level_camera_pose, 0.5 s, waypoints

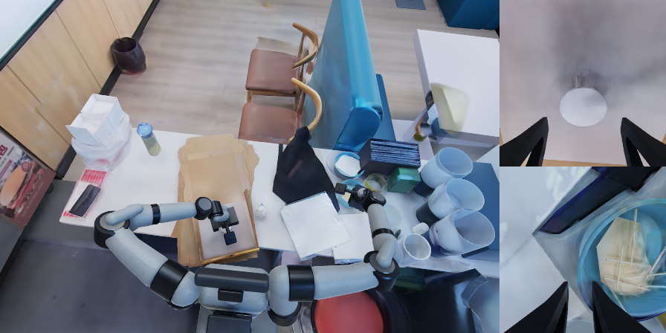R 467 1104 484, -2 98 19, 41 -16 90, 19. L -88 1112 380, 0 100 0, -95 0 -32, 59. Camera 1186, 1 86 52, 100 -1 0
R617776371498598519541484590019 L478778345500600500405500468059

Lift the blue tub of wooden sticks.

R618785372498598519541483590020 L478765345500600500405500468060
